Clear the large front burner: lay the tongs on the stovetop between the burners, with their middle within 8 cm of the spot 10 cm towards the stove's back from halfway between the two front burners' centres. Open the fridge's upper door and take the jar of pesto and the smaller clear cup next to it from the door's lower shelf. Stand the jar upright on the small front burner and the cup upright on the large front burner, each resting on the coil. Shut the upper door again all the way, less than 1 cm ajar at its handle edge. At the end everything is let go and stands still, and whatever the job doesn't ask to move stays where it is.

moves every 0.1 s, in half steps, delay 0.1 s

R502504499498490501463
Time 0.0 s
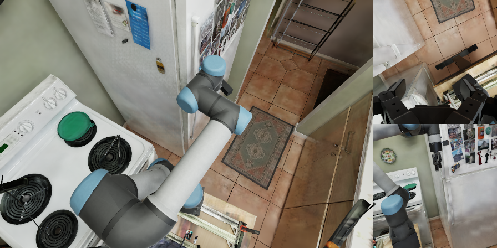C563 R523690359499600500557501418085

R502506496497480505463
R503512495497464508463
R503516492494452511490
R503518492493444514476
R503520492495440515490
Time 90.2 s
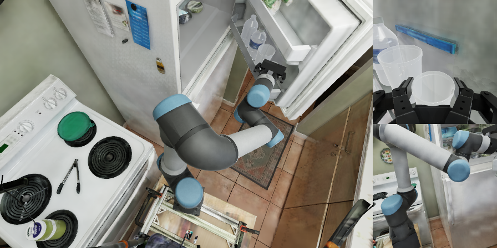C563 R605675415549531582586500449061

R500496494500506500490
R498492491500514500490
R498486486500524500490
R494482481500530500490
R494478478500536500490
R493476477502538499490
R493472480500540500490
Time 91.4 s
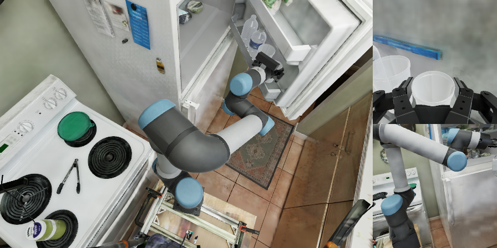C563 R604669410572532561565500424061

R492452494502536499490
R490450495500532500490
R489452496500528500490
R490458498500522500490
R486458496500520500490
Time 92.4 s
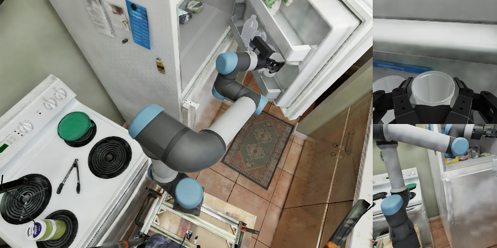C563 R601657409586531539542500409061

R466478492500510500490
R460486490500510500490
R455490489500510500490
R455492489502508499490
R455494489502508499490
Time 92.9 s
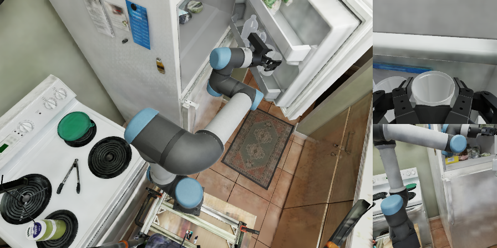C563 R596653407589531534536500407061

R457496487500508500490
R460498487500506500490
R463498488500506500490
R465498491
R468500491500506500490
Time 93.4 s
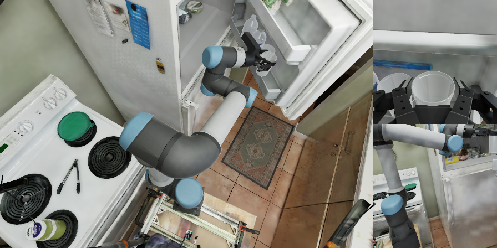C563 R590653405590531530532500405061

R472500493
R475500493
R479500494
R482500495
R482502495500502500490
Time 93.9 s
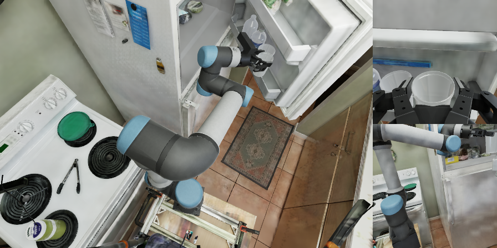C563 R587652404591531528530500405061

R483502496
R483502496500504500490
R483502496
R485500495
R486500496
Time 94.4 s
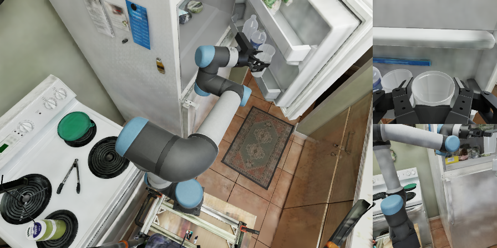C563 R584652404591531527529500404061

R488500495
R489502496
R489502496
R489502496500502500490
R489502496
